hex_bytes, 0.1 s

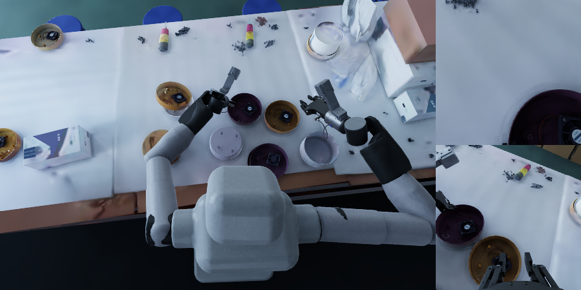R 334 878 484, -33 59 74, 86 -14 49, 28. L 40 1106 606, 24 86 45, 88 0 -47, 4. Camera 1136, -2 95 32, 100 2 0

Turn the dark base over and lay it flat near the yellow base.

8008008008008008009A380A7F47EE8087FD805C55
